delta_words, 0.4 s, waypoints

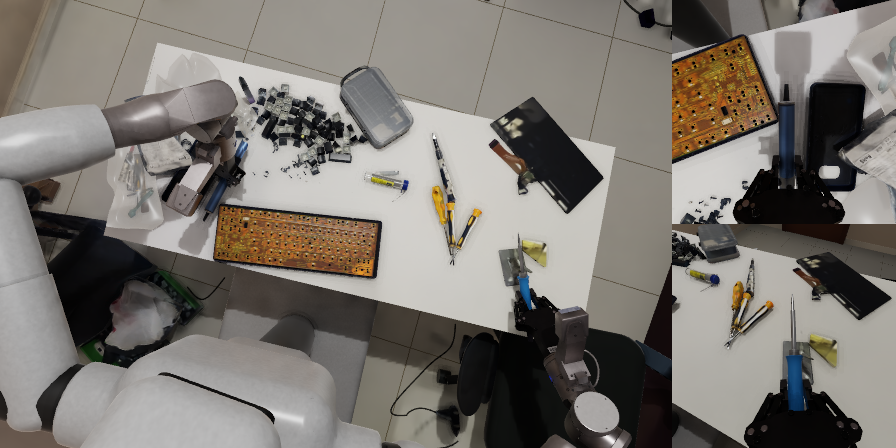R 380 965 -59, -15 64 75, 98 0 19, 19. L -247 979 187, -17 96 -23, -89 -5 46, 19. Camera 1024, -1 100 9, 100 1 0

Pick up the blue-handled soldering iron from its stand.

R left 121 up 23 away 33 tipnear 16 ccw 16 tipright 1 close 19 L right 38 up 26 near 6 tipaway 10 ccw 24 tipright 6 close 19
